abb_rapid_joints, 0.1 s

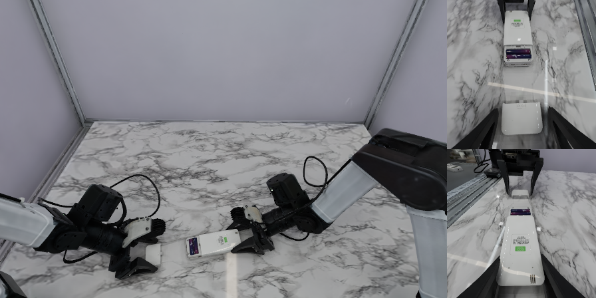R joints 44 120 45 32 -49 -35, 209 -26 12, -17 87 -45, 98 19 1, 54. L joints -35 82 18 8 31 34, 167 173 15, 10 -70 -71, -98 -17 3, 71. Camera -166 2 638, 76 0 -65, 1 -100 1
T_ROB_R: MoveAbsJ [44.1,119.6,44.8,31.7,-48.9,-35.3], vmax, fine, tool0;
T_ROB_R: g_MoveTo 54.5;
T_ROB_L: MoveAbsJ [-35.2,81.9,17.7,8.2,30.9,33.9], vmax, fine, tool0;
T_ROB_L: g_MoveTo 71.5;

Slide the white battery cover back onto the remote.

T_ROB_R: g_MoveTo 13.5;
T_ROB_L: MoveAbsJ [-35.9,81.8,17.7,8.7,29.0,33.0], vmax, fine, tool0;
T_ROB_L: g_MoveTo 72.3;
